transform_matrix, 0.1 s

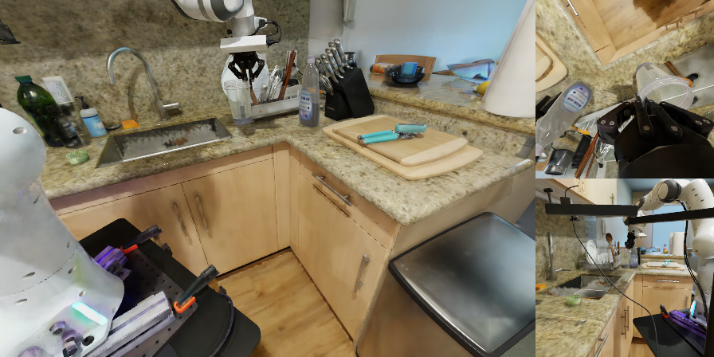R 710 144 360, 22 15 -96, -57 82 0, 10. Camera 49 -433 513, 66 52 -55, 59 -81 -6
matrix: -0.792 -0.571 0.217 0.710 -0.552 0.821 0.148 0.144 -0.263 -0.003 -0.965 0.360; gripper: 0.010

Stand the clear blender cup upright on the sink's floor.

matrix: -0.791 -0.570 0.221 0.711 -0.550 0.821 0.152 0.148 -0.268 -0.001 -0.963 0.361; gripper: 0.000
